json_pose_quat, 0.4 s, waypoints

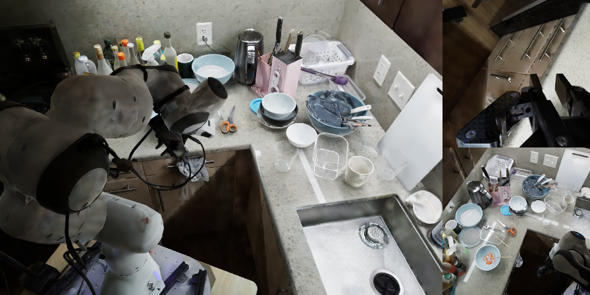R 328 51 229, -8 56 -82, 35 79 50, 24. Camera -285 -382 1015, 64 24 -73, 35 -94 0
{"arm": {"position": [0.328, 0.051, 0.229], "rotation": [0.088, -0.160, -0.942, -0.283], "gripper": 0.024}}

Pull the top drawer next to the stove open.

{"arm": {"position": [0.331, 0.174, 0.116], "rotation": [0.035, -0.272, -0.877, -0.395]}}
